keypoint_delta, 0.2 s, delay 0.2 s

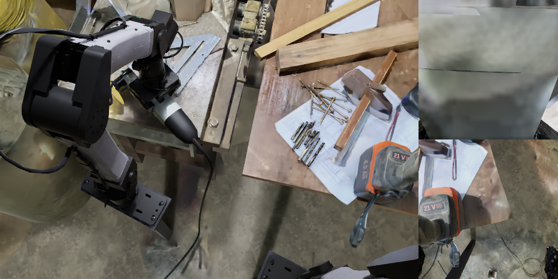R 480 499 139, 19 90 40, 89 2 -46, 94. L -129 768 415, -3 100 -4, 73 5 68, 60. Camera 801, 0 93 37, 100 0 0

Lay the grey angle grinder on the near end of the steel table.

R500500500 L502502502475498480534505537
